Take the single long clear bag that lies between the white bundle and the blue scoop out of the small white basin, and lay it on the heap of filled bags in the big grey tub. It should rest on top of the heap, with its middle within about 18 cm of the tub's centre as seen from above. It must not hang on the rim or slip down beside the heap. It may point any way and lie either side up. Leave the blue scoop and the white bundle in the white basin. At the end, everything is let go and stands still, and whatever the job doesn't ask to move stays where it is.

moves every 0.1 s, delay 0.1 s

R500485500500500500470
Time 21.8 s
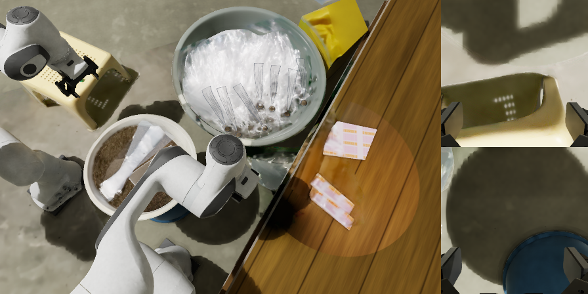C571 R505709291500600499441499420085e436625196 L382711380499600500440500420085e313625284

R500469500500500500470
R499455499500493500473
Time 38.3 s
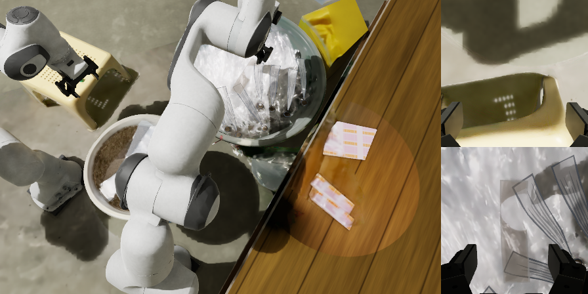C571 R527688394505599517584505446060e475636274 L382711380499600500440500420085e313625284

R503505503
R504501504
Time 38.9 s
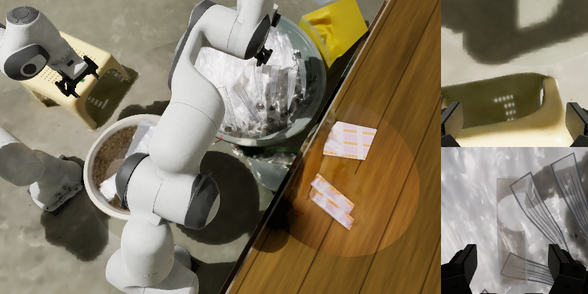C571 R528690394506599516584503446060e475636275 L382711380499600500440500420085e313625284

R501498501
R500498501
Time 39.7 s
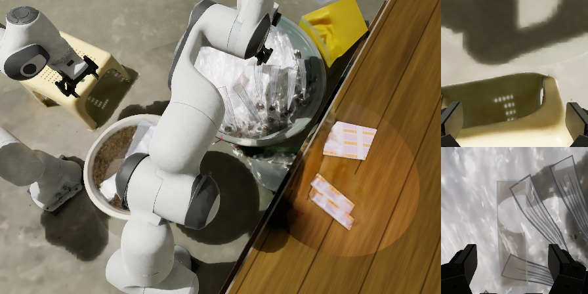C571 R528689394506598516584504445060e475636275 L382711380499600500440500420085e313625284

hold
hold
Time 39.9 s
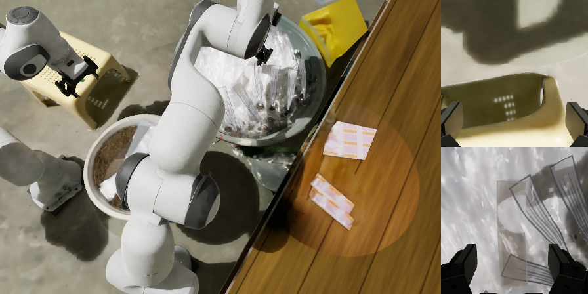C571 R528689394506598516584504445060e475636275 L382711380499600500440500420085e313625284

hold
hold
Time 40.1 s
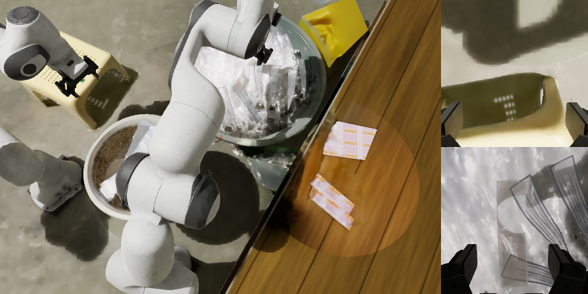C571 R528689394506598516584503445060e475637275 L382711380499600500440500420085e313625284

hold
hold
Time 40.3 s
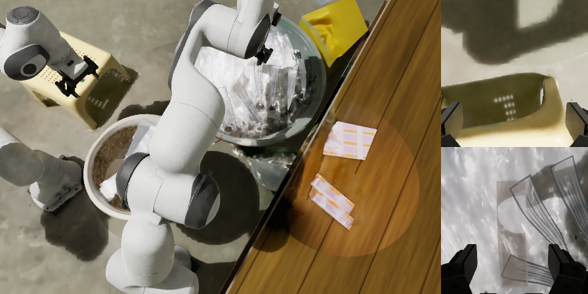C571 R528689394506598516584503445060e475637275 L382711380499600500440500420085e313625284

hold
hold
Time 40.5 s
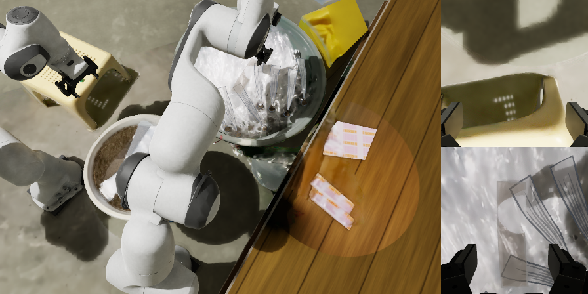C571 R528689394506598516584503445060e475637275 L382711380499600500440500420085e313625284

done
